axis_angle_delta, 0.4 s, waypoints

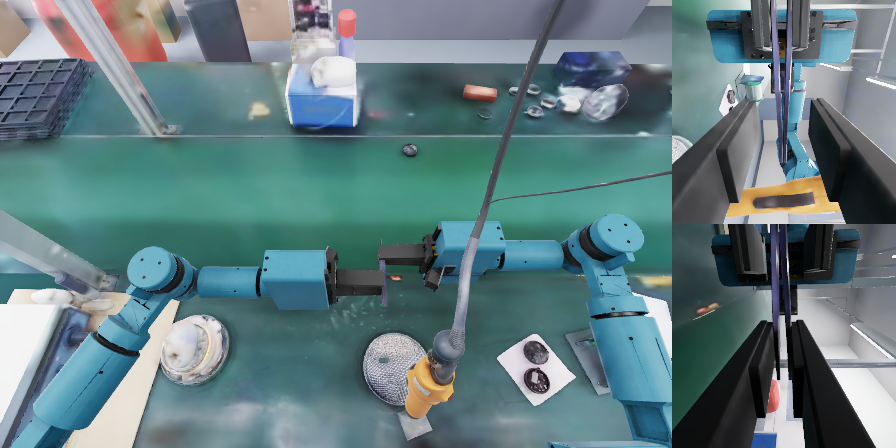R 546 -100 147, 1 100 -1, 0 1 100, 10. L 498 -77 148, 0 -100 1, 0 1 100, 29. Camera 324 -31 617, 51 2 -86, 1 -100 -2

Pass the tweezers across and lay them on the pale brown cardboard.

right position: 0.0 -0.1 -0.2; rotation: -0.09 -0.97 -0.22 0.2; gripper: 0.0
left position: -0.1 -0.6 -0.3; rotation: 0.86 -0.51 -0.03 0.6; gripper: 0.5
